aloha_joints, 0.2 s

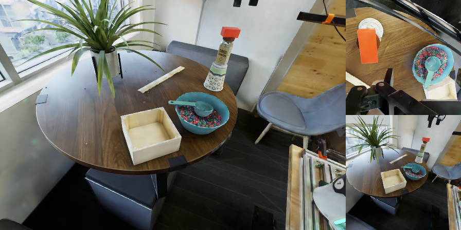R joints -22 9 10 -70 7 72 -50, 539 -88 324, -13 16 -98, -62 76 21, 88. Camera 424 514 401, 32 -66 -67, -85 -52 10
[-0.378, 0.162, 0.171, -1.228, 0.114, 1.250, -0.872, 1.00]

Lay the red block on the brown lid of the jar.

[-0.377, 0.171, 0.171, -1.215, 0.112, 1.246, -0.874, 1.00]
